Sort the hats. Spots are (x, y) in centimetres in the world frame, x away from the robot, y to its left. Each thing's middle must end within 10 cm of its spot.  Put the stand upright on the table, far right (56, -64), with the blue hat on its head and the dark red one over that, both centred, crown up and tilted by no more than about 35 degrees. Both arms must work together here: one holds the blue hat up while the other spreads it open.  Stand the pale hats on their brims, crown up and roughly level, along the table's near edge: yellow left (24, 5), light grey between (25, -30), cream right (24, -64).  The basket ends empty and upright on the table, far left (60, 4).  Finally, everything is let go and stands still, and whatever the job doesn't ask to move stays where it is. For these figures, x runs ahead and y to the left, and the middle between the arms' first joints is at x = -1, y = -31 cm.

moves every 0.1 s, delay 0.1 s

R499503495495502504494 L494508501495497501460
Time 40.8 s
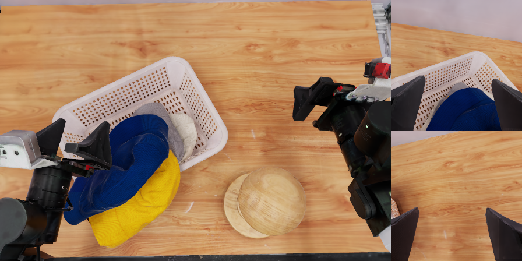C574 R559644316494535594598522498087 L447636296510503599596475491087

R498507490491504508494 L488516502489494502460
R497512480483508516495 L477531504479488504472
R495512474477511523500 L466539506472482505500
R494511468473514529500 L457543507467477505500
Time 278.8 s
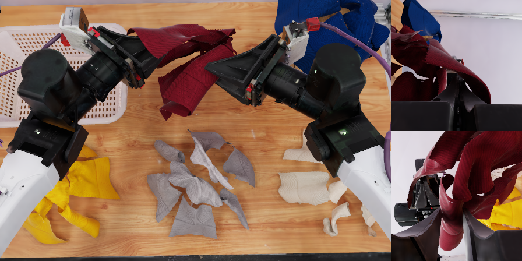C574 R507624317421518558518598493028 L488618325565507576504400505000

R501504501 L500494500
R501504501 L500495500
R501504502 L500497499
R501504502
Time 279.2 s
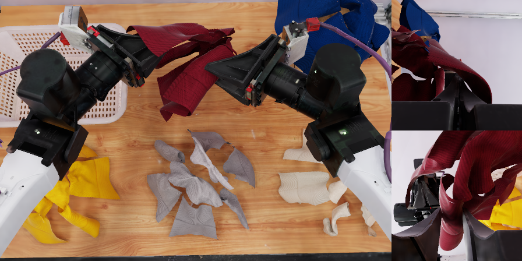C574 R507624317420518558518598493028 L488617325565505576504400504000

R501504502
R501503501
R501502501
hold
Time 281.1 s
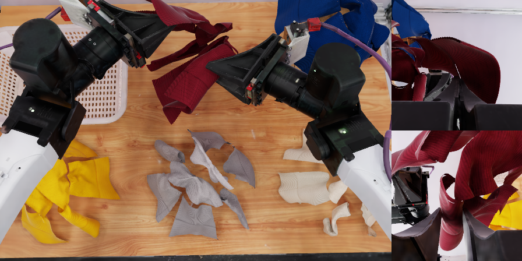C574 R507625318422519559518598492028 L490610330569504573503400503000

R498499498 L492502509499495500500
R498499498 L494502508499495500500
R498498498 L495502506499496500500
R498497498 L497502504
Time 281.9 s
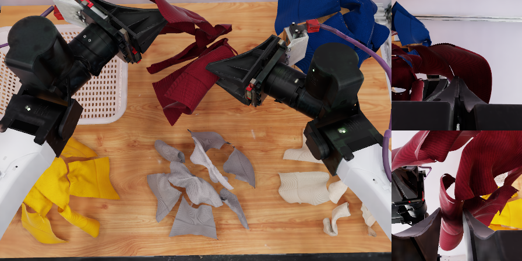C574 R507626318422521559519598491028 L488609332565504576503400503000

R499496498 L501503500
R499496498 L501503500
R499496498 L501503500
R499496498 L501503500
R499496498 L501503500
R499496498 L501503500
R499496498 L501503500
R499496498 L501503499
R499496498 L501503499
R499496498 L501503499
R499497498 L503501505
R499497498 L505499510
R499497498 L503503506
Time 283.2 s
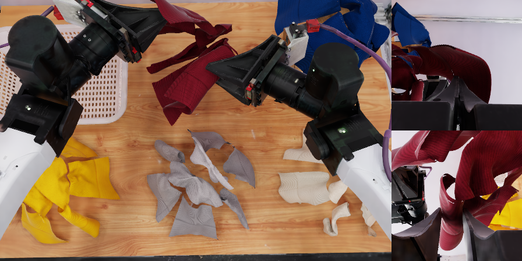C574 R507626318422521559519598491028 L488609333565504576502400503000

R499497498 L501509497
R499498498 L498515487
R499498499 L496520480
R499498498 L495522475
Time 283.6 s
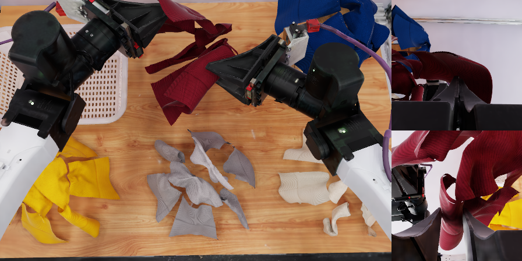C574 R507626318422520559519598491028 L488610334564504576502400503000

R499498499 L497520472
R499498499 L499519471501503501500
L501521470501504501500
L502520471501505501500
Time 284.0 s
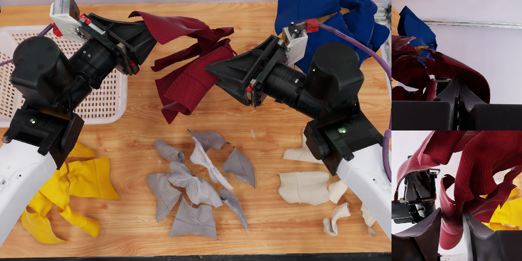C574 R507625318421520557519598491028 L485616330561505579502400504000

R501498501 L503519471501506501500
R501498502 L505512476501506501500
R501498502 L507507479501506501500
R501498503 L507502481502506501500
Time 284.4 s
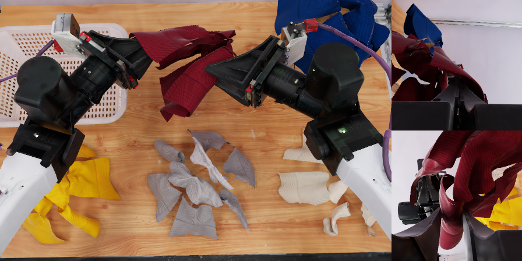C574 R507625317420520557519598492028 L484621327561505579502400505000

R501499503 L507502482501506501500
R502499503 L507503482501506501500
R502500502 L508504482500506502500
R502500503 L508503483501506502500
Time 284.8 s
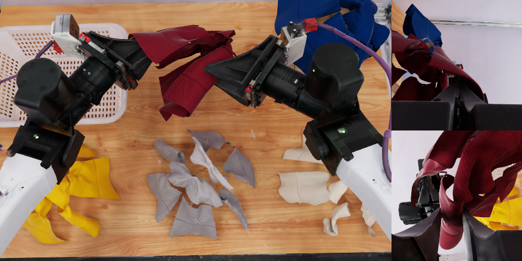C574 R507625317420519556519598493028 L484621326561504579502400504000

R503500503499503500490 L507501487501505501500
R504501504499503500490 L507502490501505501500
R504501505499503500490 L507501493501505501500
R504502505499503500490 L506500494501504501500
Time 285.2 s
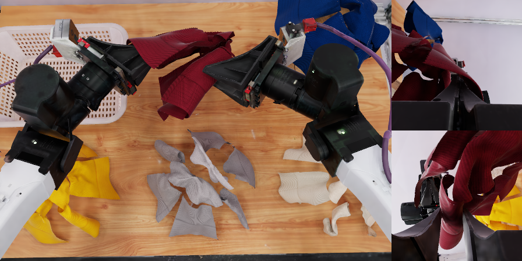C574 R506624317419519556518598494028 L484621324562505578502400504000

R504503505498503500490 L505500496
R504502505499503500490 L503500498
R503502504
R503502504
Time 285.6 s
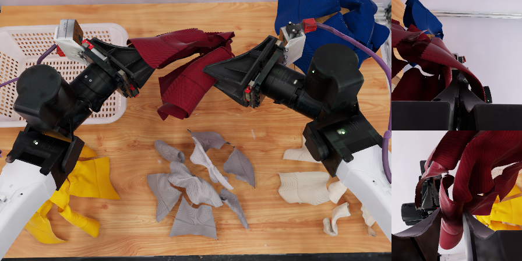C574 R506624317419519556518598493028 L485621322565504576503400503000

R503502503
R503502503
R502502502
R501502502
R501502501
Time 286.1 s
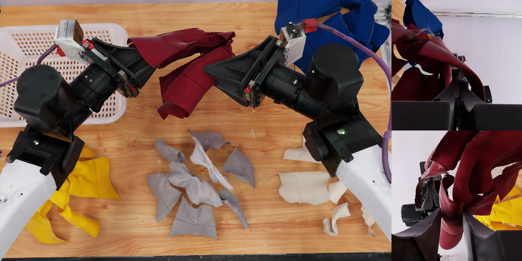C574 R506625317420519557518598493028 L485622322565504576503400503000

hold
hold
hold
hold
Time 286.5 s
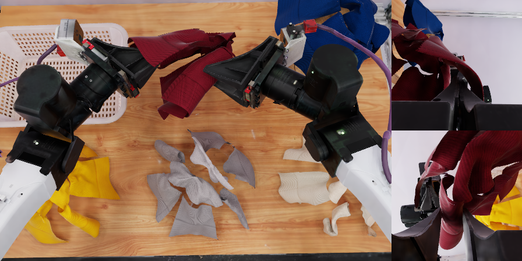C574 R506625317420519557518598492028 L485621322565504576503400503000

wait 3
L494501506
L489502511
L485501516
L482501521
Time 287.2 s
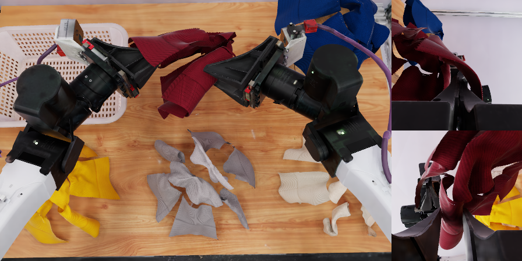C574 R506625317420519557518598492028 L485621322565504576503400503000

L481495525
L481490527
L482486526
L481484527498497500500
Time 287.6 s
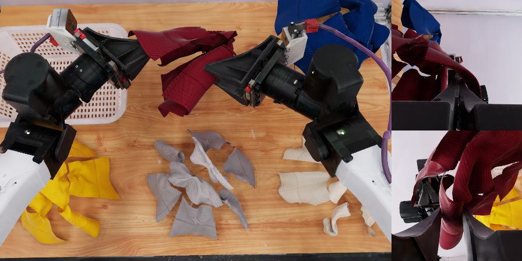C574 R507625318421519558518598493028 L482619325568503574503400502000

R499502498 L480485527498496501500
R499503498 L480486528497495501500
R499503498 L481489526497495501500
R499503498 L482491526497495500500
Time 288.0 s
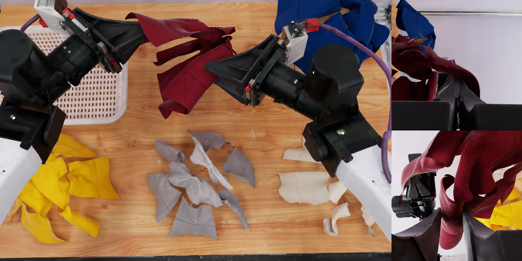C574 R507624318421518559518598493028 L480612329569503572503400501000

R499503498 L482496523497494500500
R499503498 L483500521497494500500
R499503498 L483502519498493500500
R499503498 L484502519498493500500
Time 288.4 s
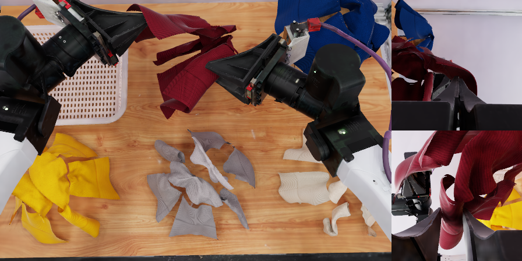C574 R507624318421518559518598493028 L480610331570504572503400502000

R499502498 L484501518499493499500
R499502498 L484501518499493499500
L485501517499493499500
R498499499 L488501514499494499500
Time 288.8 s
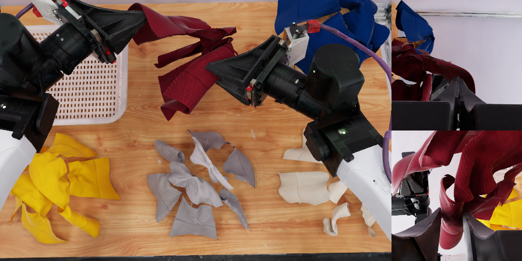C574 R508626318422520559518598491028 L478610332569504572503400502000

R498497498 L492502511499495499500
R497496498 L495503508498496500500
R497495498502498500490 L499504504
R498495501 L508506496498503500500
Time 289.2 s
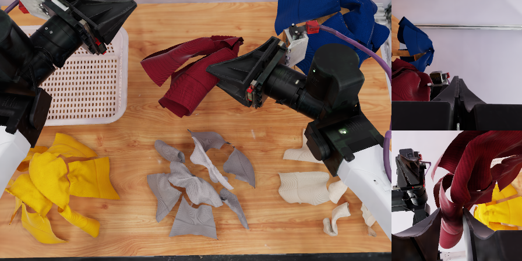C574 R507626317420521557519598490028 L473609337562503578503400502000

R500495504502502501490 L513505489498506500500
R501495505502503501490 L512505489498507500500
R502495506502503501490 L511505490498506500500
R502495506502503501490 L510505491498505500500
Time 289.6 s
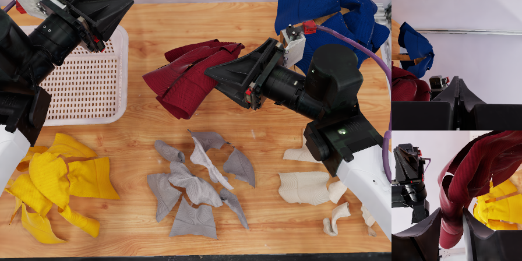C574 R507626316420521556519598491028 L472610338561503579502400502000

R502495505501503501490 L507505493498504501500
R501495505501503501490 L504505495499503501500
R501496504 L500505498
R500496502 L499505499
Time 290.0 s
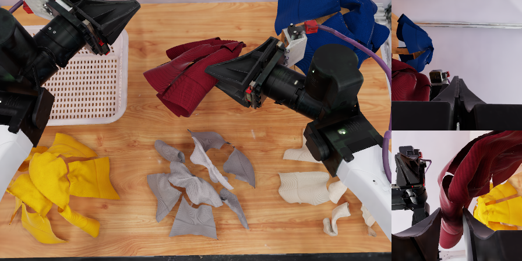C574 R507626317421521557519598491028 L475610336565503576502400503000

R500497501 L498504500
R499498500 L498503500
R499498500 L498500500
hold
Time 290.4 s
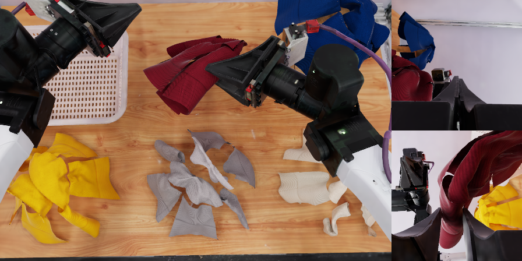C574 R507626318421520558519598491028 L475611336565504576502400504000

L498499500
hold
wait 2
L500498500
L500498500
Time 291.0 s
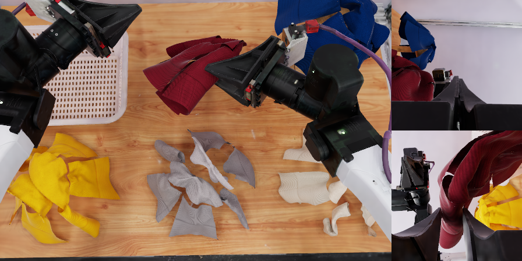C574 R507625318421520558518598492028 L475611336565505576503400504000

L500497500
L499498500
L500497500
L500497500
L498498487498499498518
L495498474496498497518
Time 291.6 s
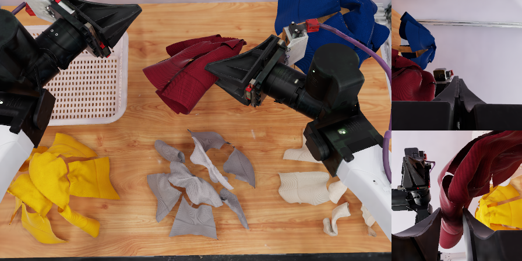C574 R507625318421520558518598492028 L475612335565505576503400504001

L491498449492498495516
L487493433490497492500
L492494425488496490500
L499500426486495488500
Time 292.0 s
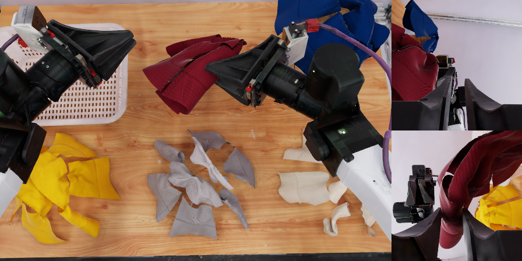C574 R507625318421520558518598492028 L472612320564508577500400510017

L515514443483495488500
L524529460480495489500
L529535479479494490500
L528538489479493491500
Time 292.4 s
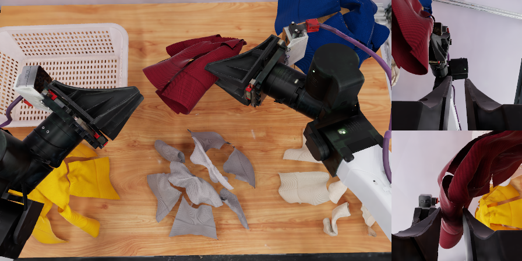C574 R507625318421520558518598492028 L479612297565508576491402518017

L520529495483492493500
L514519497488492493500
L504509502493492495500
L500504504495493496500
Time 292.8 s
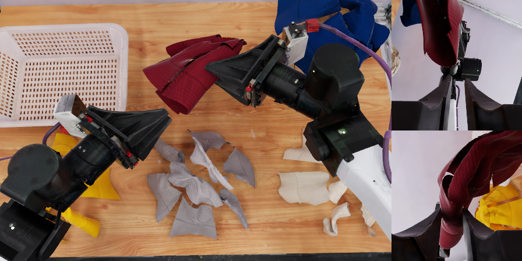C574 R507625318421520558518598492028 L487622293563516576486406532017

L497500506497495496500
L498499505498497497500
L500499503498498497500
L500499503498498497500
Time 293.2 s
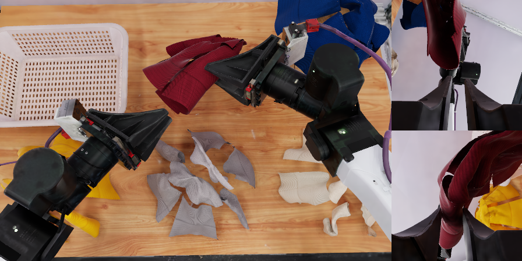C574 R507625318421520558518598492028 L487622293561517578483407533017

L500500502499499497500
hold
hold
hold
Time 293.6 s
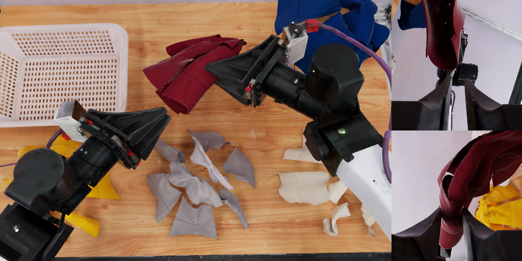C574 R507625318421520558518598492028 L486622294560517578481408534017

hold
L502501500
L502502500
L501503500
